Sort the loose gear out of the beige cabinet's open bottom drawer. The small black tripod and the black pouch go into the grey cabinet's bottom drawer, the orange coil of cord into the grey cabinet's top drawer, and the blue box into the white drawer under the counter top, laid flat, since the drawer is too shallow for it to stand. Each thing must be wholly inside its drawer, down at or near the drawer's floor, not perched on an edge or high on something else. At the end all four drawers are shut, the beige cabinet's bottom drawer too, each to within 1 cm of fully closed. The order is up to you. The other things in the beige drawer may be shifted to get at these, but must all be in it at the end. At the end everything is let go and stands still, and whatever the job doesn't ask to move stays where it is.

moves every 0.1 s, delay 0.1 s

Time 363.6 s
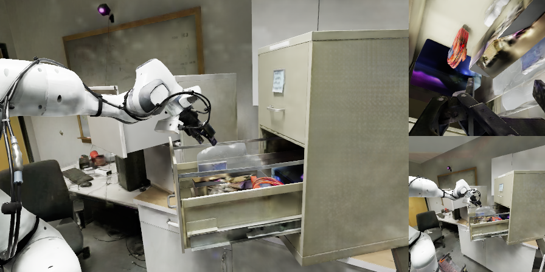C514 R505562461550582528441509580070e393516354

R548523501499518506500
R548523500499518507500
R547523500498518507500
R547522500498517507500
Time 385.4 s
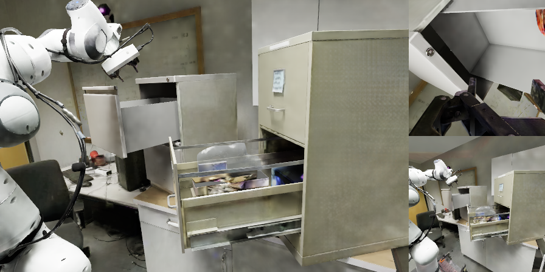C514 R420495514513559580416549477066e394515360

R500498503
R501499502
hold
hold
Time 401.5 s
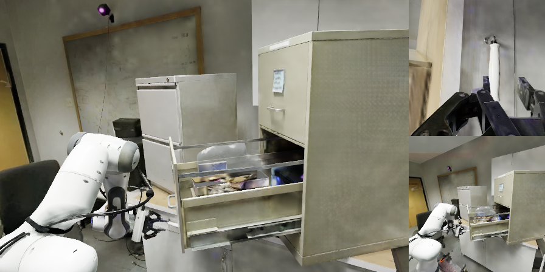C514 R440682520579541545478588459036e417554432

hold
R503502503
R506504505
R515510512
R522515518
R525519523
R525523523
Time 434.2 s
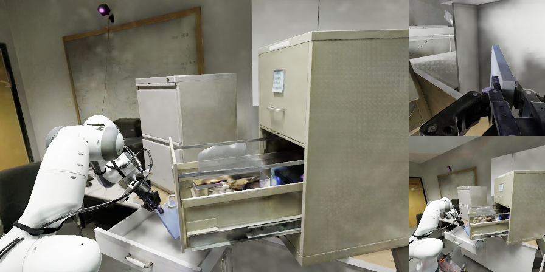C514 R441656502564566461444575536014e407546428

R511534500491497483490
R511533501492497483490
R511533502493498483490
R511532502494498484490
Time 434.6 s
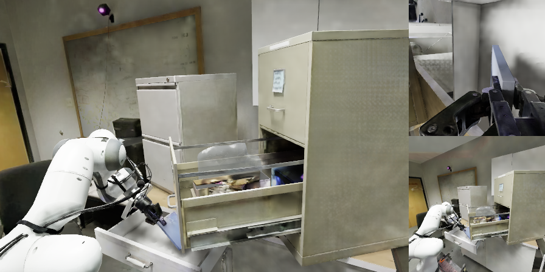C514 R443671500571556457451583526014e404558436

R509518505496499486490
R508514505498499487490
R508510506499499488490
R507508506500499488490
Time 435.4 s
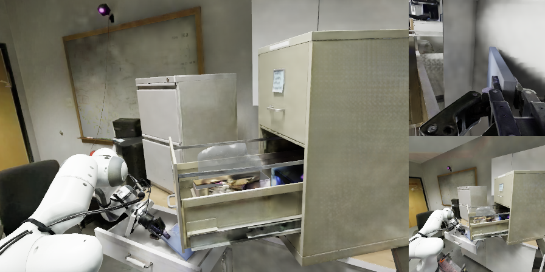C514 R447686498577543454460590518014e401575442

R503503505501499493490
R503503505501499493490
R504505504501499494490
R504507504500499494490
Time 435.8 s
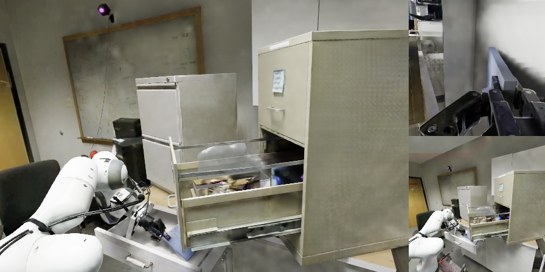C514 R447688498578541453463591518014e400578443

R504507504500499495490
R503505504501499495490
R502504504501499496490
R502504504501499497490
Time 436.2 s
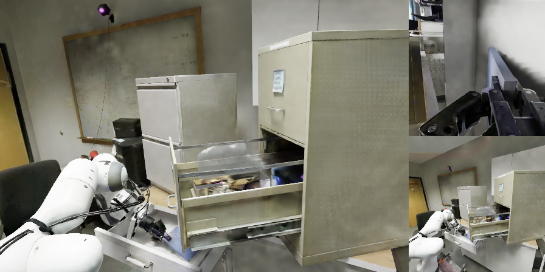C514 R448689498579539453465592517014e400580444

R501504504501499497490
R501503504501499497490
R501503504501499497490
R501503504501498497490
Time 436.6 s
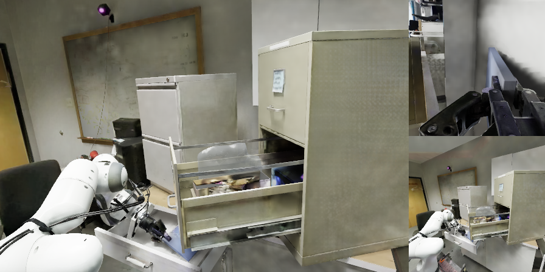C514 R448689498579538453465592517014e400581444

R501503504501498497490
R501503504501498497490
R501504504502498497536
R501505504502498498536
R501507504502499499535
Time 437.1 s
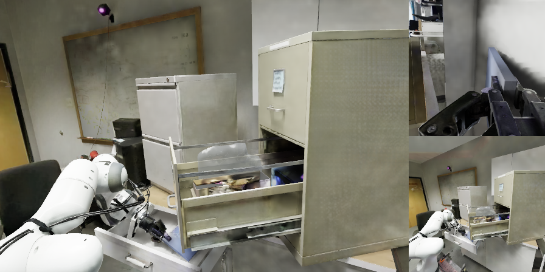C514 R448690498579539453465592517020e400581444

R502504504503499499525
R500502506505499503540
R497500508508500506540
R492498508510500511532
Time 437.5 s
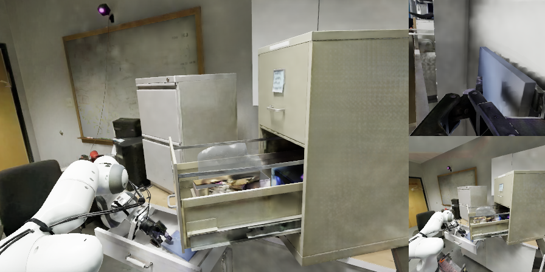C514 R448693499579541454463591518055e400582444

R486501508512500516523
R481504505513501519515
R478505502513501521506
R500500500500500500500
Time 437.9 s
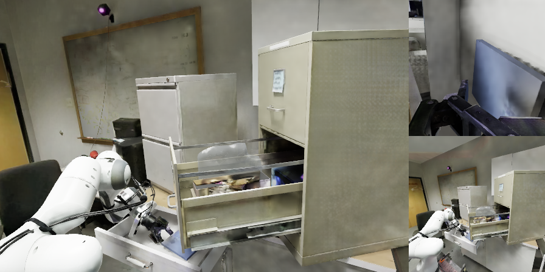C514 R449693503575550457456586524083e403577443

R500500500
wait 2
R497500501502500502500
R496501502502500504500
R491501504505500508500
R487502506508500513500
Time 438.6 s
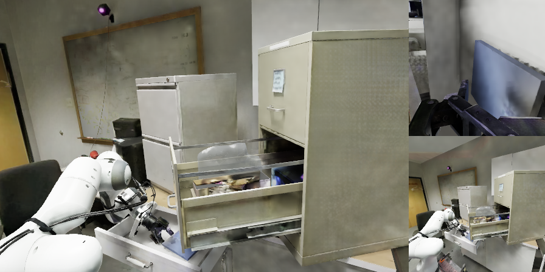C514 R449693503575550457456586524083e404577443

R482503506510500517500
R479502503511500519500
R477501501510500519500
R476499498510500519500
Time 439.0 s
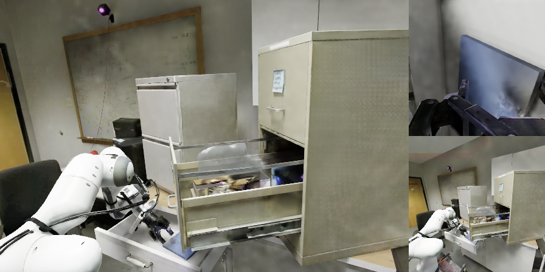C514 R447695507567564462445577531083e407573442

R474496498509500517500
R472494497508500516500
R470488498506500513500
R468483499505500510500
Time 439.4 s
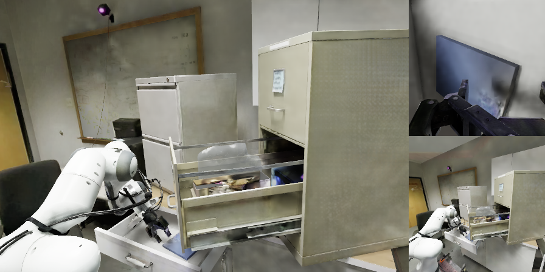C514 R441696509556577469433564538083e412566439

R468470499505500507500
R469459498506499505500
R472441495508499503500
R474427491510500501500
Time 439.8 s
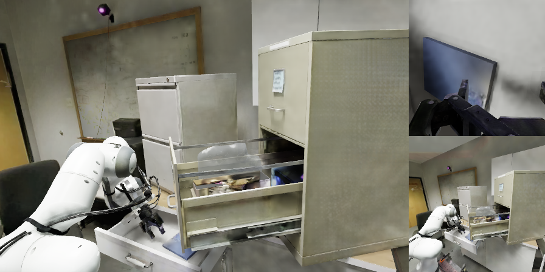C514 R432692512550583474428556541083e412560436

R476417486512501499500
R477412483513501498500
R484434480510501498500
R488451479507502498500
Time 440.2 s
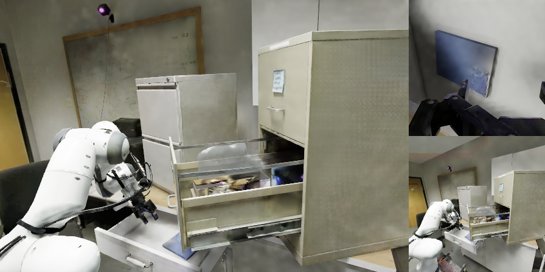C514 R425671515549586484427551546083e410547428

R491465480505502499500
R493479484504502499500
R494487486503502499500
R495491488
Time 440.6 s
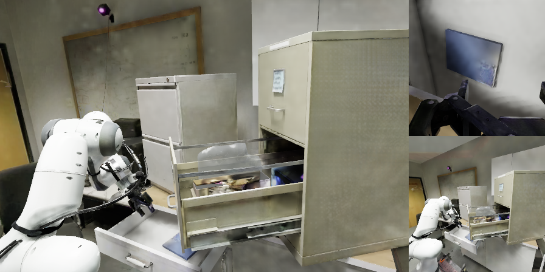C514 R424662512550586488427549548083e408539421

R496493489
R496492490
R496492491
R497492492
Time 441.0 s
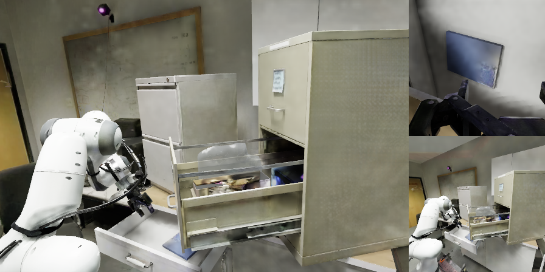C514 R423661511550586488428549549083e408538420

R498493494
R499496496
hold
hold
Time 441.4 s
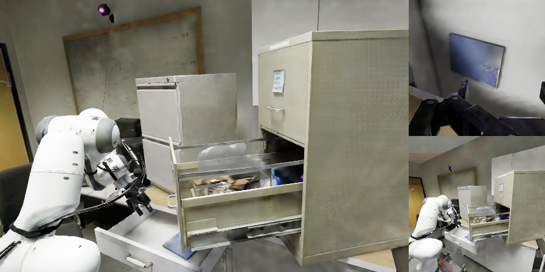C514 R422659509551585489429549550083e408536418

R500502502
R500502502
R500502502
R500502502
R501502502
R501502502
R501502502
R501502502
R501502502
R501502503
R501501503
R501500503
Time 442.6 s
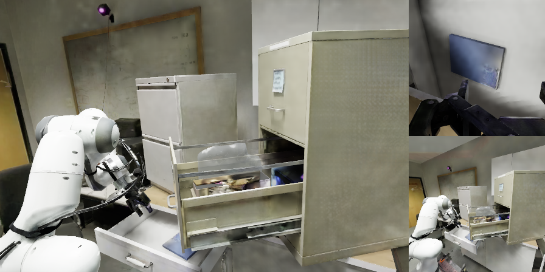C514 R422660509551586489429549550083e408536418

R500500502
hold
hold
hold
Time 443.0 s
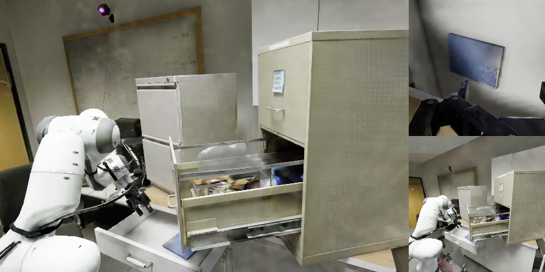C514 R422660510550586489429549551083e408536419

hold
R497500496501499500460
R494501492502499499460
R485503480505498498460
R477504469508497496460
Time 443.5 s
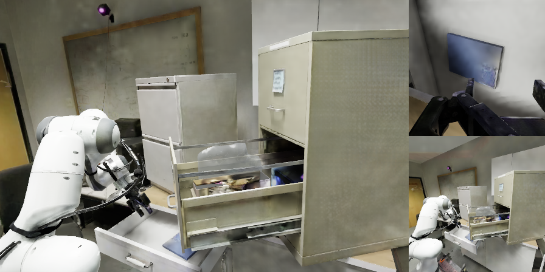C514 R421661509550586490428547551060e407535418

R474502461510496494460
R473498455512495492469
R474495452513495492478
R475494451513495492488
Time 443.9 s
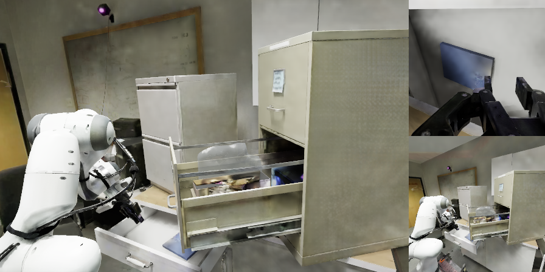C514 R413664502553585497429546552028e404533415

R475495450513495493500
R475496451514495493500
R476497454514495493500
R477504457514495493500
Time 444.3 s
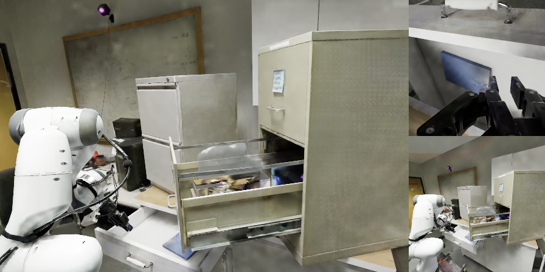C514 R404666490558581509430545555020e399528408

R478510459515495493500
R482511466513496494500
R484519472513496494500
R486525478514496493500
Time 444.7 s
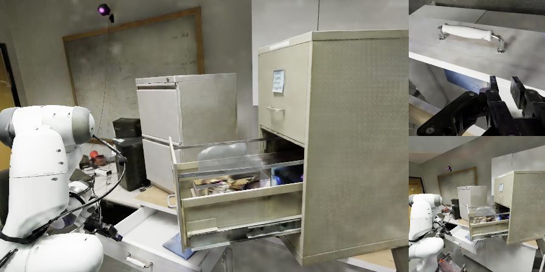C514 R396670479563575520430543558020e395527405

R489529482513496492500
R490536486512497491500
R491541490512497491500
R491541495512497491500
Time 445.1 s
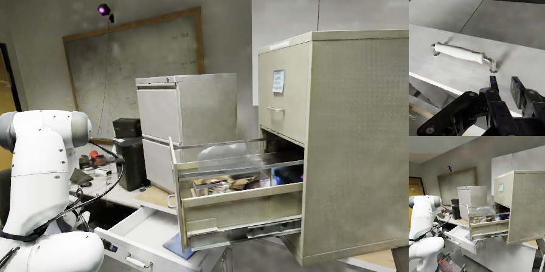C514 R392680473567568531432540561020e389532411

R495537504511497493500
R498532512510497494500
R506522522508498495500
R511513529506498496500
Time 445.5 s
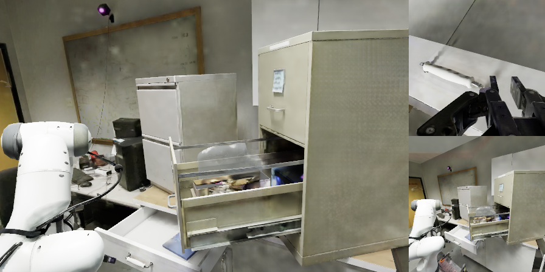C514 R391690472570562536433540562020e385540419

R513506531505498497500
R513501530504498498500
R512498527503498499500
R511498524502497499500
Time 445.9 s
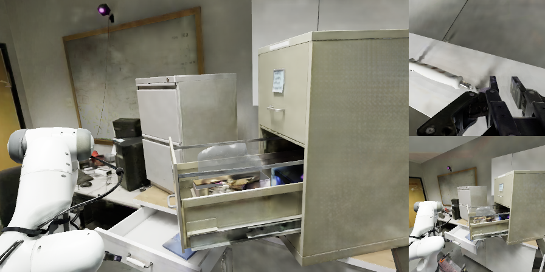C514 R394693479572559538434539564020e384544423

R511499524501497499500
R512500524500497499500
R517500533500497499500
R522500544500496500500
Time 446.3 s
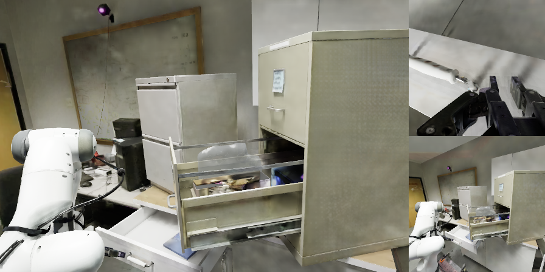C514 R397692484572558538435538565020e386545425

R521500542500496500500
R524500546500496500500
R525500548500497499500
R523500546500497499500
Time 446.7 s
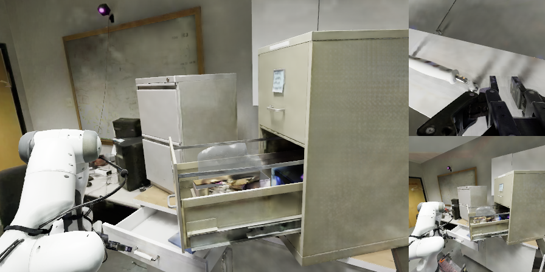C514 R402692494572558538434538565020e388547427

R525501549500497499500
R526501551500496499500
R525501548500496499500
R526501550500496499500
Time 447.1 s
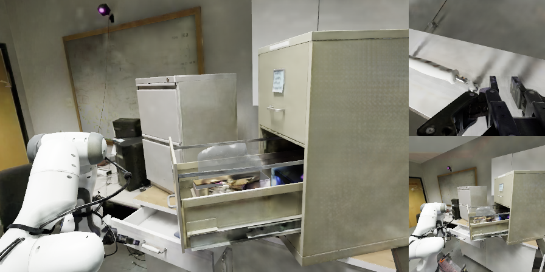C514 R409692506572559538434538565020e392550430

R526501551500496499500
R524501548500496499500
R525501549500496499500
R526501551500496499500
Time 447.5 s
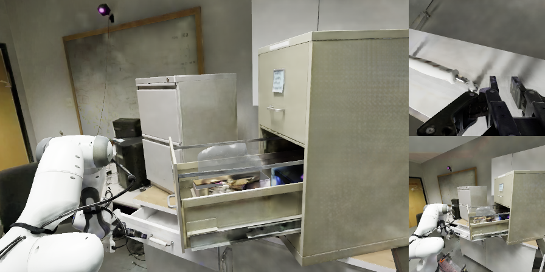C514 R415692516572559538434538565020e395554433

R525501548500496499500
R526501550501497499500
R527501551501497499500
R524502547500497499500
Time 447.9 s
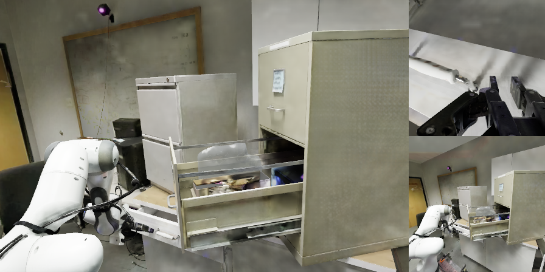C514 R421692527571559538434538565020e398558436

R522502544500497499500
R520502540500497499500
R517502536500497499500
R515502532
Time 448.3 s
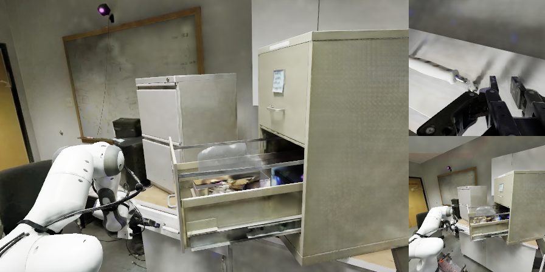C514 R427692537571558539434538565020e401563438

R511502524
R509502522
R508501520
R508501519
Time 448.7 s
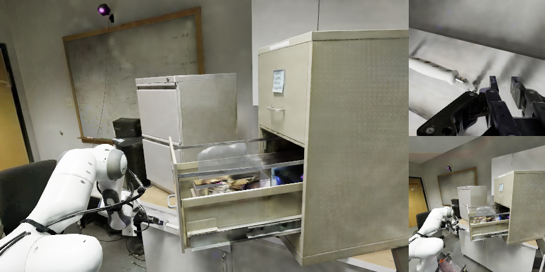C514 R430693543571558540434538565020e403567440

R508501518
R507501517
R507501517
R506501516
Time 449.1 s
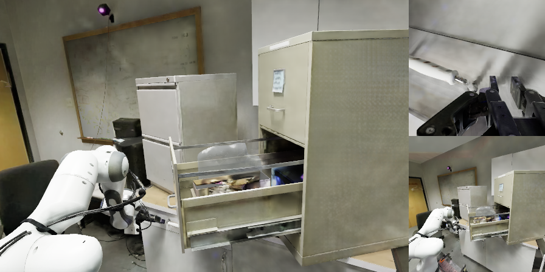C514 R432693546571558540434538564020e403569441

R507500516
R507499517
R507498517
R508497517
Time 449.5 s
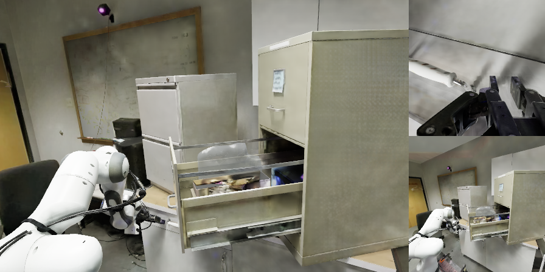C514 R432694546571559539434538564020e403570441

R508496517
R508496517
R508496517
R508496517
R508496517
R508496517
R505495512
R503494508
R497489496
R490484483
R485480473
R483469461502500500500
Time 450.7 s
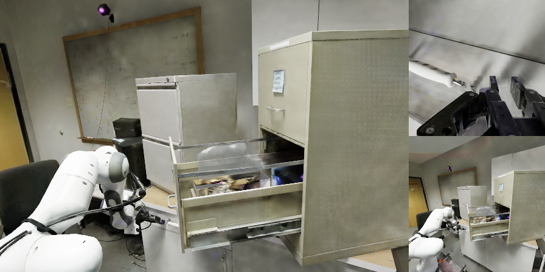C514 R431693545571559538434539564020e403569440

R484459454503501501500
R491445449504504501500
R498434445504506502500
R501445454503505501500
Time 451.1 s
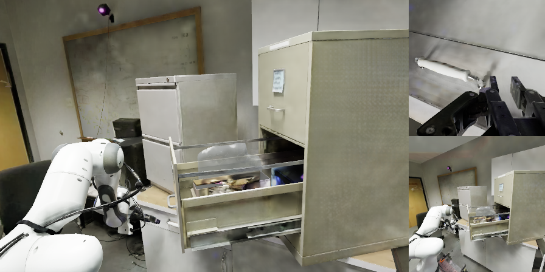C514 R427686537570560539434536566020e401559436

R504440451504507502500
R507437448504509504500
R509430443505510505500
R507443453504508503500
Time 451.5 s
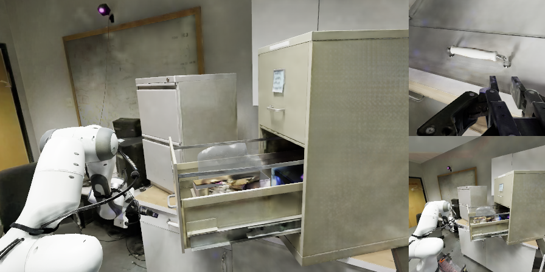C514 R428670528571560536437531572020e402544426

R507440451504508503500
R508438449504509504500
R510431445504510505500
R508445455503507503500
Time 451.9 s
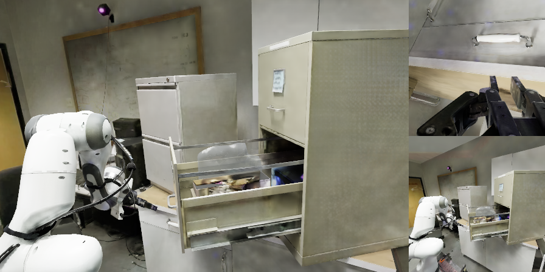C514 R430654518571563532443524579020e403532413

R510441454503507502500
R510439451503508502500
R513432449503509503500
R515425447503510503500
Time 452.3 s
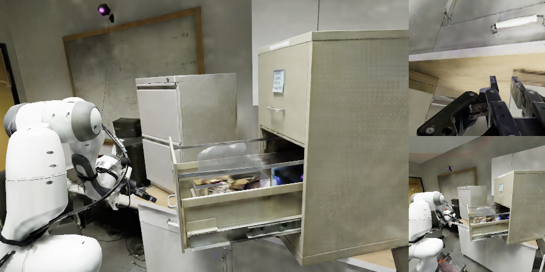C514 R433638510571564529450517585020e404523398

R512443456502506502500
R512443456502507502500
R514442454502508502500
R517436452502510503500
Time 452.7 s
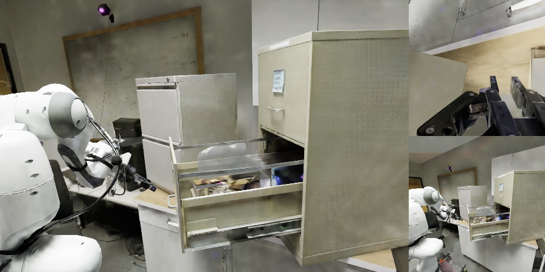C514 R437619501570566525457511590020e403517381

R520429451503511503500
R522427449503511503500
R524428449503511504500
R526435451503510504500
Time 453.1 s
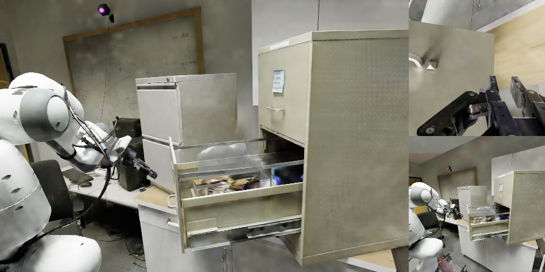C514 R442599491570568520469505595020e402515364

R528440455503510503500
R530453465502508502500
R531464473500506502500
R530479484499504501500
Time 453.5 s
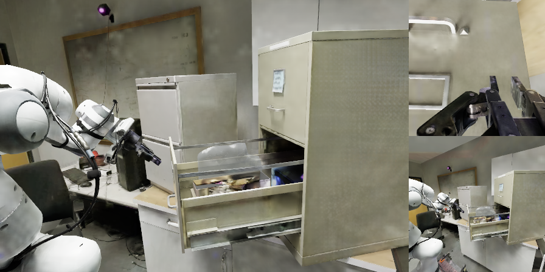C514 R451581480569570517478499598020e401516351

R528490491498503501500
R523497495
R519500498
R516500501
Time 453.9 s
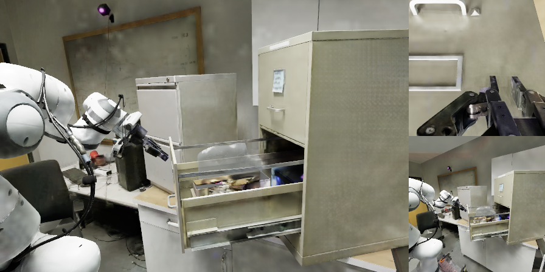C514 R459577477569571514482498598020e402516349

R515500504
R516500505
R517500505
R523500506
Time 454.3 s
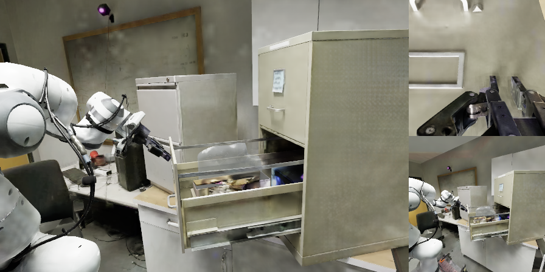C514 R461577477569572513482499598020e402516349

R528500506
R536499507
R543499509
R554499511
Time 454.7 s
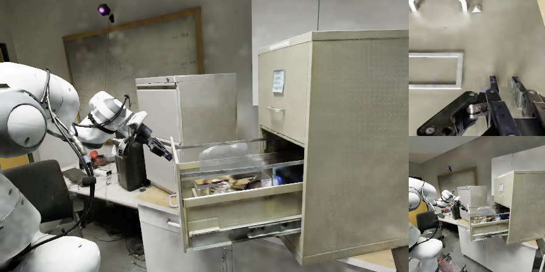C514 R463577478568572514481498598020e402516350

R563499512499499497500
R561499512498499497500
R564499513498499496500
R566500513498500496500
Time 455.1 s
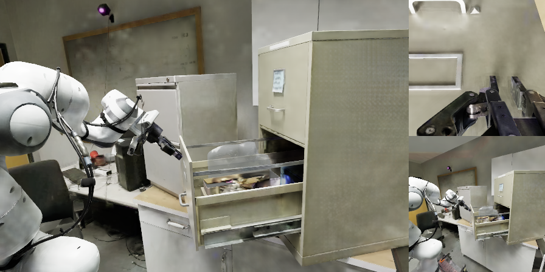C514 R473577480566573515481497598020e404515354

R561500512498500495500
R563499512498499495500
R566499513497499495500
R561499512497499495500
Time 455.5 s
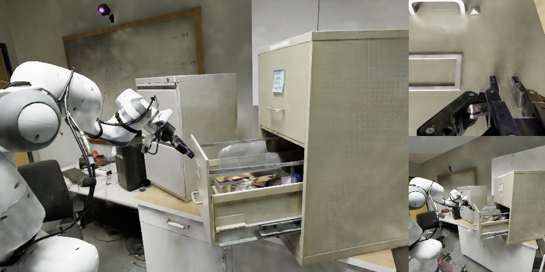C514 R485577482566573515482497598020e406515359

R563499512498500495500
R566499513498499495500
R560499512498499496500
R563499512498499496500
